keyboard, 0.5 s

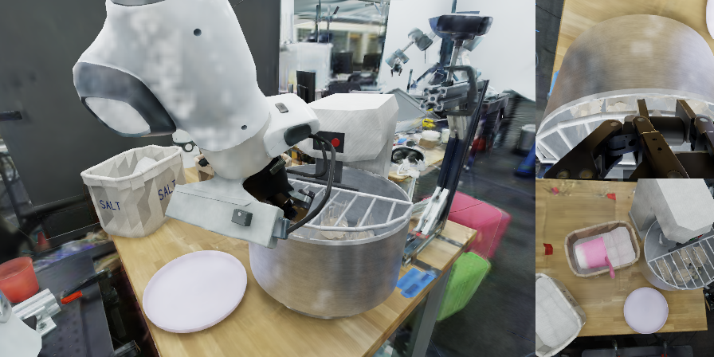R 13 240 371, 25 86 43, -87 1 50, 31. Camera 508, -2 40 92, 100 4 0

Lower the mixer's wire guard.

> a2 f22 s2 i2 l1 x31
